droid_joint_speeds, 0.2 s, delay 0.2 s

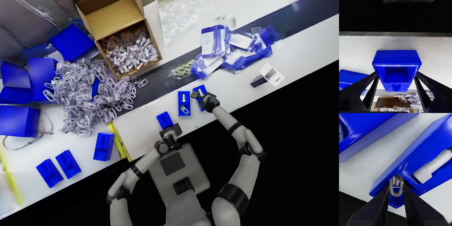R joints -34 53 -44 -79 11 54 -47, 435 -395 20, 0 1 -100, 63 -78 0, 29. L joints -39 9 -76 -88 -70 -12 -74, 382 -112 28, 26 0 -97, -2 100 0, 79. Camera 380 -109 1079, 10 -5 -99, -44 -90 0

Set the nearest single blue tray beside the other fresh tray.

[-0.16, 0.20, -0.08, -0.28, 0.11, 0.13, -0.06, 0.73, -0.12, 0.10, 0.04, -0.28, 0.14, 0.02, -0.21, 0.00]
